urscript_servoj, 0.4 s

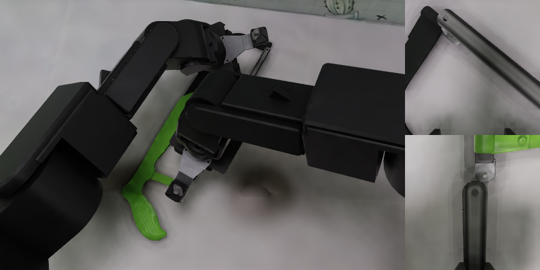R joints -76 9 106 -75 -15 67 22, 415 -19 44, 0 1 -100, 49 87 1, 10. L joints 60 4 -57 27 20 -45 -32, 596 -70 39, 24 -46 -85, -96 -21 -16, 35. Camera 242 -21 781, 27 1 -96, 0 -100 -1
servoj([-1.3330, 0.1560, 1.8554, -1.3094, -0.2552, 1.1715, 0.3768]) # right
rq_move(229) # right
servoj([1.0480, 0.0655, -0.9948, 0.4783, 0.3419, -0.7903, -0.5585]) # left
rq_move(166) # left

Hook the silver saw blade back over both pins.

servoj([-1.3141, 0.1443, 1.8583, -1.2912, -0.2350, 1.1628, 0.3706]) # right
rq_move(255) # right
rq_move(164) # left
